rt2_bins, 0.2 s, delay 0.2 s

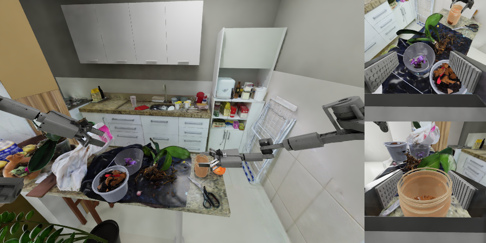R 547 -107 102, 17 96 -22, 98 -18 1, 69. L 507 347 262, 36 -61 -71, -86 -51 -1, 79. Base. Camera 51 -2 594, 88 -1 -47, -1 -100 1

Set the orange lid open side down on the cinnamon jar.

0 128 128 127 129 129 128 72 128 128 128 128 128 128 0 128 128 128
